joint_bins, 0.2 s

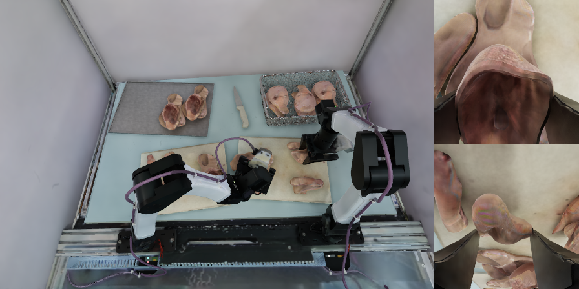R joints -1 94 58 -52 -1 86, 280 -272 51, 4 2 -100, -100 -5 -4, 57. L joints -71 111 54 13 -34 -26, 221 -83 28, 73 -38 -56, -48 -88 -3, 76. Camera -200 16 931, 53 4 -85, -2 -100 -6

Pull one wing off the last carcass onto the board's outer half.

119 136 128 129 117 116 115 128 128 128 128 128 128 165
